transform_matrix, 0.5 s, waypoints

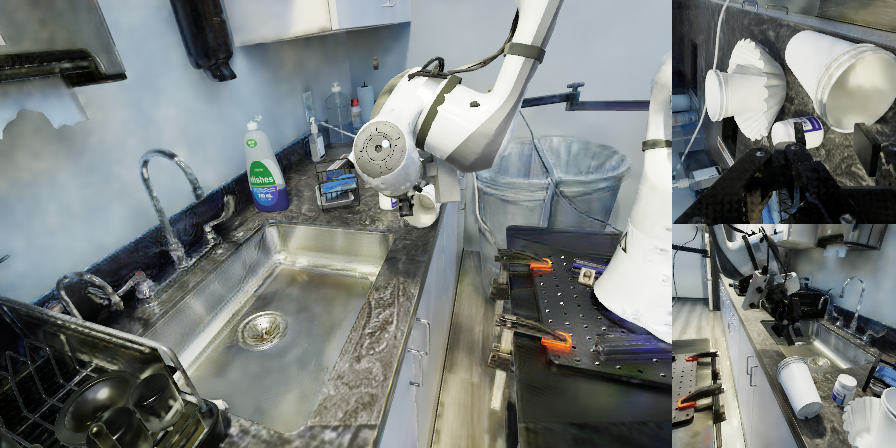R 412 -127 120, 6 -84 -53, -16 52 -84, 40. Camera 277 564 431, 37 -80 -48, -93 -35 -14
matrix: -0.986 -0.156 0.063 0.412 -0.135 0.518 -0.845 -0.127 0.099 -0.841 -0.532 0.120; gripper: 0.040

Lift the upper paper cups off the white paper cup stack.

matrix: -0.847 -0.478 0.233 0.397 -0.513 0.621 -0.593 -0.158 0.139 -0.621 -0.771 0.141; gripper: 0.088
